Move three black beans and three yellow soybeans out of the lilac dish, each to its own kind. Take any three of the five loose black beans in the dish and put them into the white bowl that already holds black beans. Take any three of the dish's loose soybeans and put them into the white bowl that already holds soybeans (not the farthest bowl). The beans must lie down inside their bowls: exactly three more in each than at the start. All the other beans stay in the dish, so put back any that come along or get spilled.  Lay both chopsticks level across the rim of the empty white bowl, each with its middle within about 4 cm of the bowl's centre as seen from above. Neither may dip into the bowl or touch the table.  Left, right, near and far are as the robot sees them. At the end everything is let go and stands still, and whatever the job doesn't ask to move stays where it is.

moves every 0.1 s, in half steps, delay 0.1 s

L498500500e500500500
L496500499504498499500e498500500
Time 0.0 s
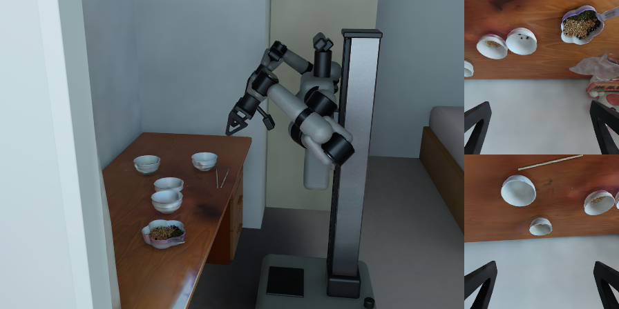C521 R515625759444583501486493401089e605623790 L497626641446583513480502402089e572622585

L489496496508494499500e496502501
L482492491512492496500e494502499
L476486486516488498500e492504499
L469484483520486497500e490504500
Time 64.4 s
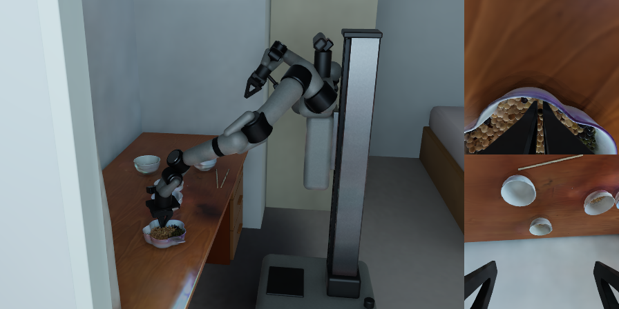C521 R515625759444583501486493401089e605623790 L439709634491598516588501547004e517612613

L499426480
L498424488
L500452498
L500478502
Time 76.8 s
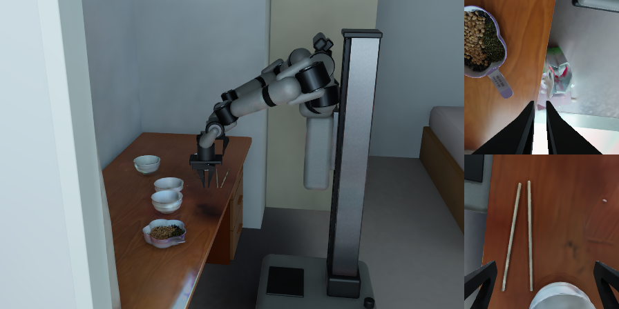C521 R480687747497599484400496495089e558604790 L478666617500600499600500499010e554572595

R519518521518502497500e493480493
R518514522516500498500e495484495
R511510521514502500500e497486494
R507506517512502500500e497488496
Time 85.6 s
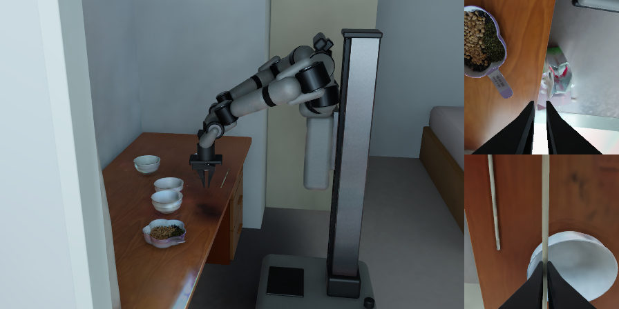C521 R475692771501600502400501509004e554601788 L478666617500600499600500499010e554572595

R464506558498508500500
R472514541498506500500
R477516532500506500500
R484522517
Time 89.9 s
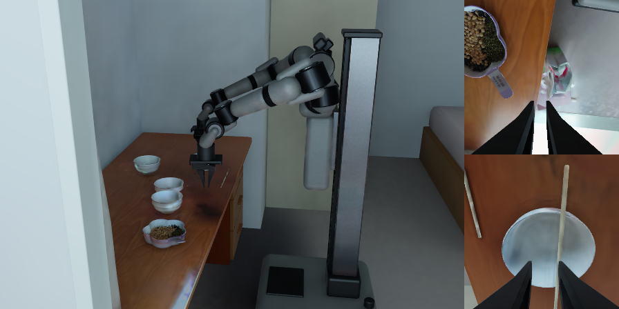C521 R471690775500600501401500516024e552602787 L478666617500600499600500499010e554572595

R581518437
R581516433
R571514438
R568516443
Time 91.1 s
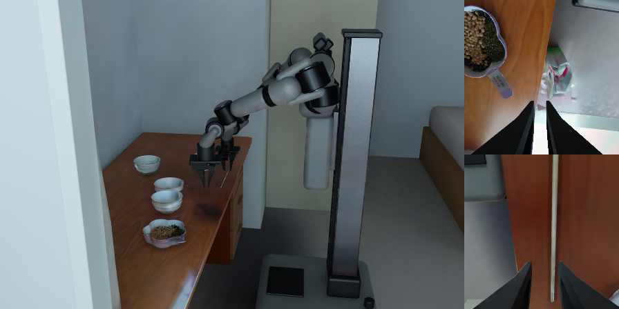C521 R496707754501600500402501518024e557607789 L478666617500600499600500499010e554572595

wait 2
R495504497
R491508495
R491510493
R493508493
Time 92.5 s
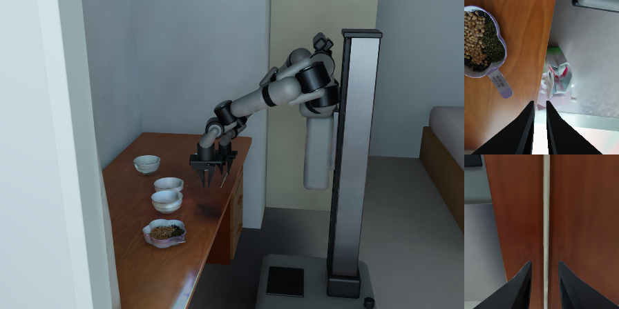C521 R493711752501600500401501517024e554611787 L478666617500600499600500499010e554572595

R498512500
R500510498
R498508498
R496510501
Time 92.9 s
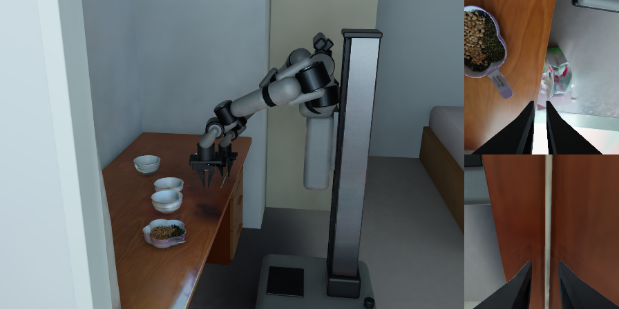C521 R493712752502600500401501517024e554612787 L478666617500600499600500499010e554572595

R496510501
R498508498
R498506498
R496506501
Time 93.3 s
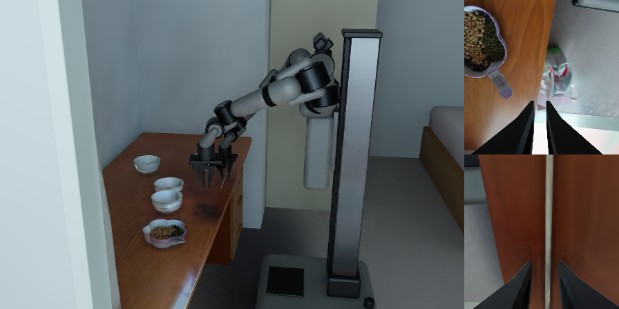C521 R493714752502600500401501517024e554613787 L478666617500600499600500499010e554572595

R496508501
R496508501
R498508498
R500500500
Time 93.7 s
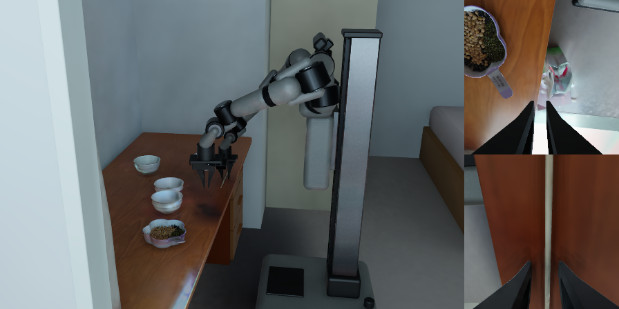C521 R493715752502600500401501517024e554614787 L478666617500600499600500499010e554572595

hold
R500498500
hold
R500500500500500500480
R500498500500500500480
R500498500500500500491
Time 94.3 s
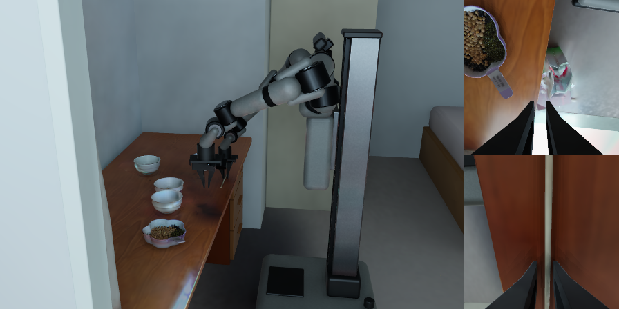C521 R493715752501600500401501517009e554614787 L478666617500600499600500499010e554572595

hold
R500494500
R500490500
R502474500
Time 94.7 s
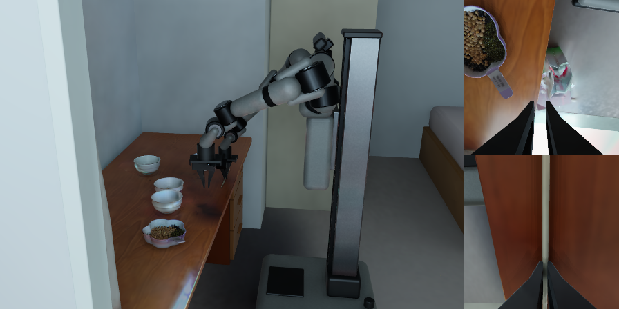C521 R493715752501600500401501517004e554613787 L478666617500600499600500499010e554572595

R500458502
R500442502
R505438503
R505434503
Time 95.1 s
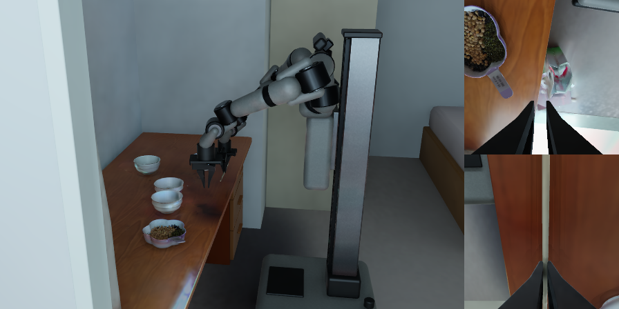C521 R492706751500600500401500516004e555608788 L478666617500600499600500499010e554572595

R505432505
R505458505
R507486503
R508502501
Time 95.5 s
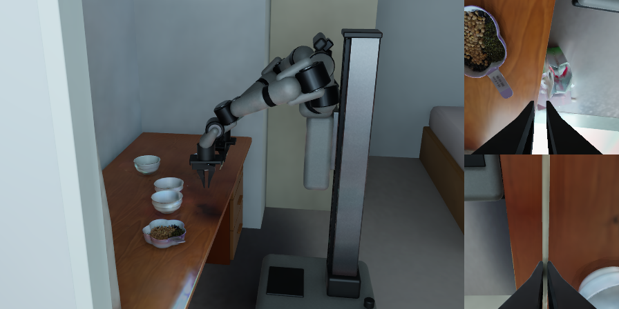C521 R491695752499600501401499516004e557601789 L478666617500600499600500499010e554572595

R510504500
R510504500
R510504500
R508504501
R504502501
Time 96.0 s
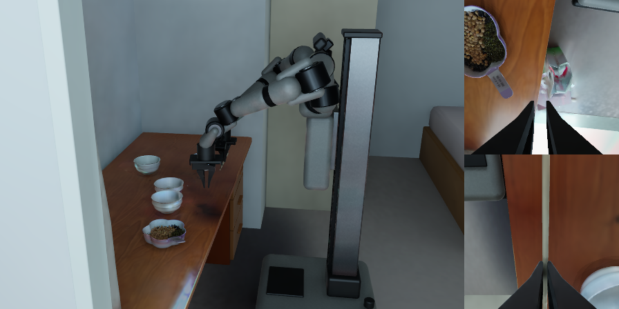C521 R492695752500600500401500516004e557601789 L478666617500600499600500499010e554572595

hold
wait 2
R483494523
R467486548
R439478578
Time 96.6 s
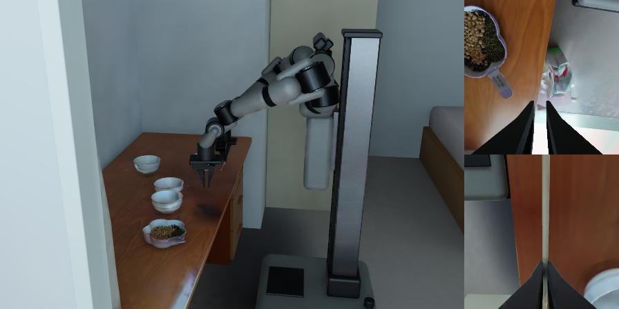C521 R492696753502600500401503516004e557601789 L478666617500600499600500499010e554572595

R426474595
R427482592
R434492583503498506500
R447502561
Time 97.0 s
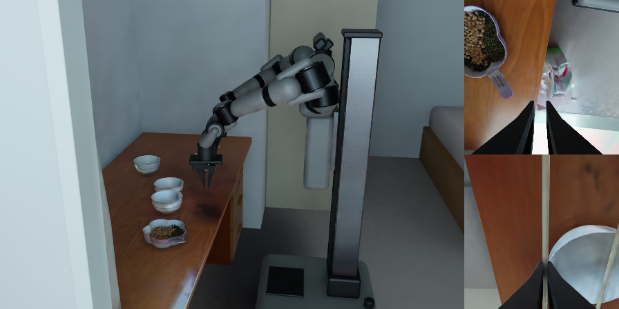C521 R480692772502600500402502518004e556600789 L478666617500600499600500499010e554572595

R456510543
R473522522
R481526511
R490528500
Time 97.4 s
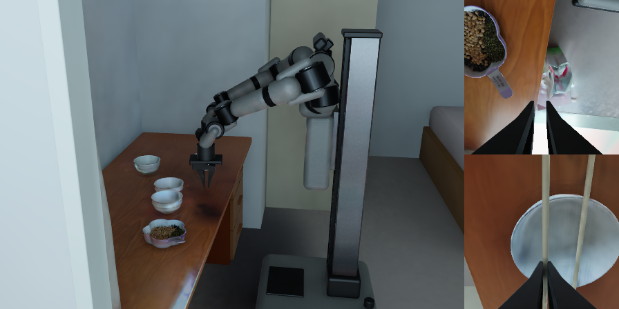C521 R474695780501600500402501518004e554603788 L478666617500600499600500499010e554572595

R490526500
R488512500
R488502500
R486494502
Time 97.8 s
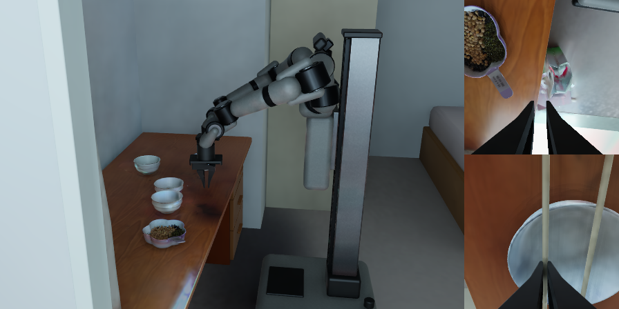C521 R475700780503600500402503518004e552606788 L478666617500600499600500499010e554572595

R486494502
R486494502
R488494502
R492496501
R496498501
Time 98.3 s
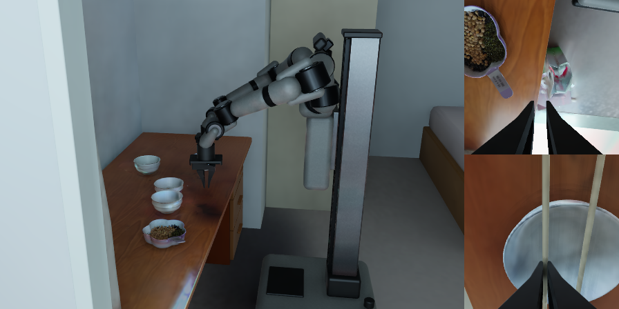C521 R473700780501600500402501517004e552606788 L478666617500600499600500499010e554572595

R496498499
hold
hold
hold
hold
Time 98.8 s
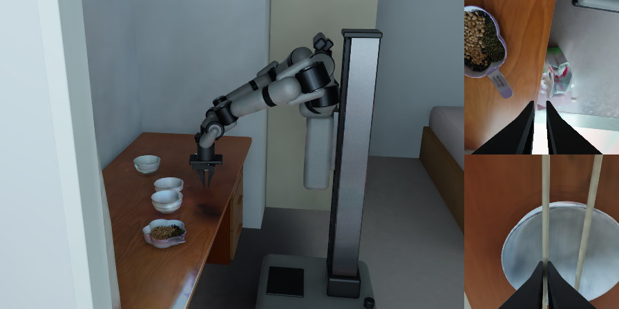C521 R473699780501600500401501517004e552606788 L478666617500600499600500499010e554572595

R500500502500500500513
R500500502500500500513
R500500502500500500509
hold
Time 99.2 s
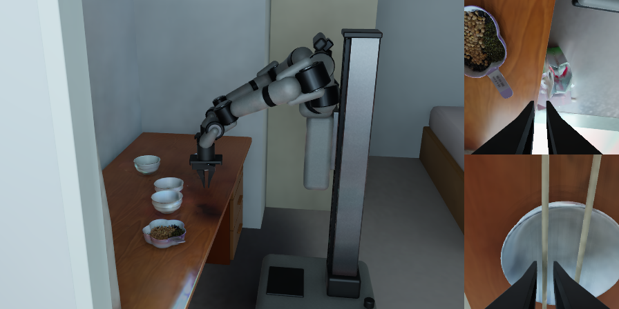C521 R473699780501600500401501517015e552606788 L478666617500600499600500499010e554572595

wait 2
R500474500
R500448500
R508426497500500498524
R513418494500500498524
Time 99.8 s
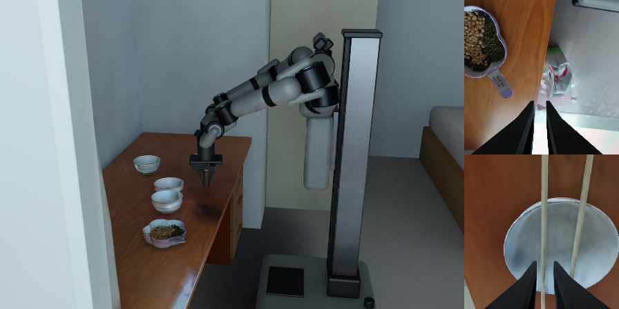C521 R472694780500600501401500516020e554603788 L478666617500600499600500499010e554572595

R527424490500500498515
R538430486
R538444486
R531454489
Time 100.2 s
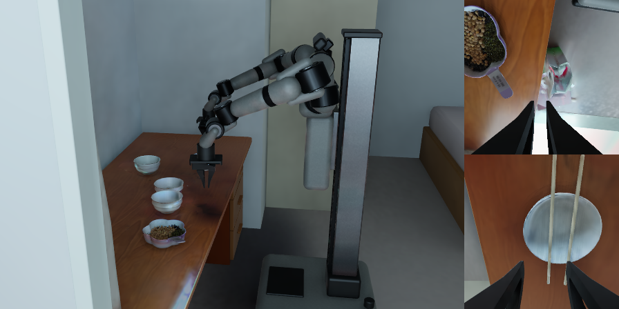C521 R476679778499600501401499515039e559594790 L478666617500600499600500499010e554572595

R521478493
R515496494
R512506496
R511506494
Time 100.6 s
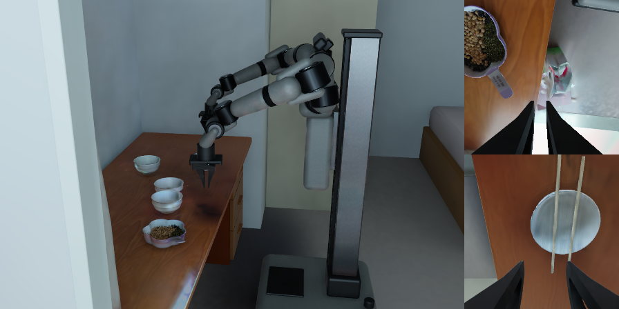C521 R478674778499600502401498515039e561590790 L478666617500600499600500499010e554572595

R511504494
R511504494
R507504495
R504502497
hold
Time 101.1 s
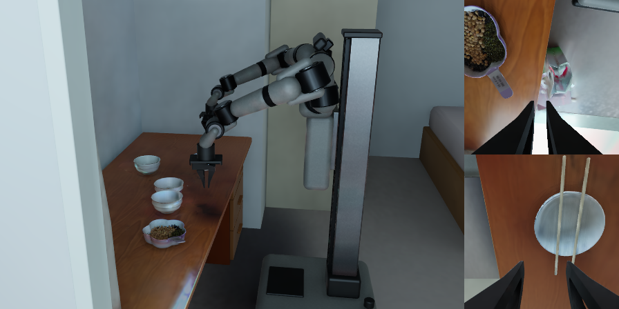C521 R479674777500600501401500516039e562590790 L478666617500600499600500499010e554572595

hold
hold
hold
hold
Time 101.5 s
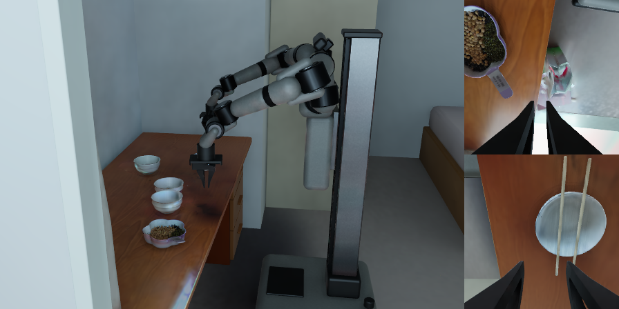C521 R479674777500600501401500516039e562590790 L478666617500600499600500499010e554572595

hold
hold
hold
hold
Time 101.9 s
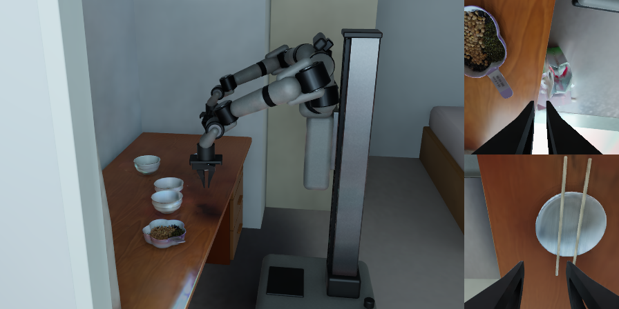C521 R479674777500600501401500516039e562590790 L478666617500600499600500499010e554572595

hold
hold
hold
hold
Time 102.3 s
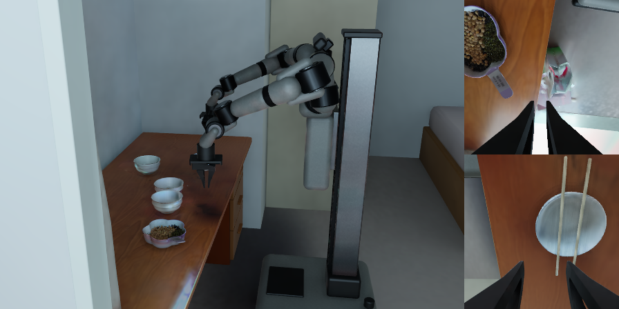C521 R479674777500600501401500516039e562590790 L478666617500600499600500499010e554572595

done
